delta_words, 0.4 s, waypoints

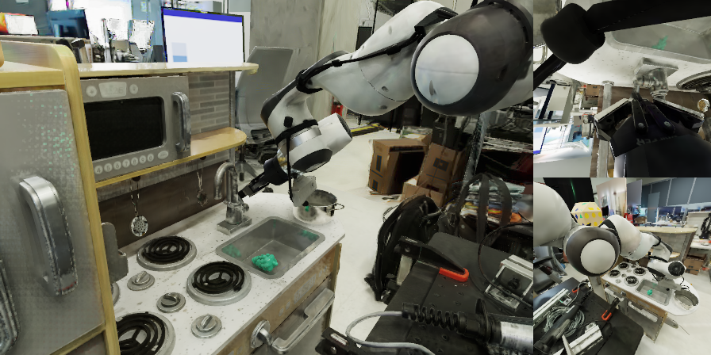R -48 387 880, -68 66 32, -41 2 -91, 0. Camera 533, 2 36 93, 100 -4 0

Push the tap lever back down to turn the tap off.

R left 10 down 13 away 1 tipaway 0 close 1
